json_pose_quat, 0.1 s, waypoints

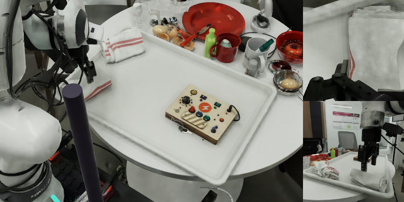R 407 189 82, 1 0 -100, 26 96 0, 83. Camera -223 -510 1024, 54 36 -76, 56 -83 0
{"arm": {"position": [0.407, 0.189, 0.082], "rotation": [0.003, 0.132, 0.991, 0.001], "gripper": 0.083}}

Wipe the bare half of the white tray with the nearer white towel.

{"arm": {"position": [0.410, 0.191, 0.060]}}
